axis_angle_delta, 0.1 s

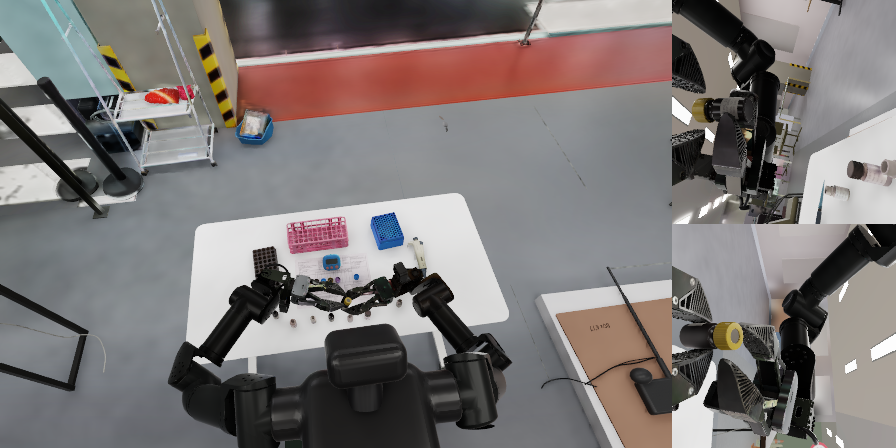R 329 8 197, -29 96 6, 96 29 -3, 22. L 340 12 230, -29 -95 -12, 94 -26 -23, 33. Camera -100 46 1366, 54 -3 -84, -10 -99 -3

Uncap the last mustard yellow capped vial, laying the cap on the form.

right gripper: 0.8
left position: -0.4 -1.0 -0.4; rotation: 0.11 0.91 -0.41 0.2; gripper: 3.1
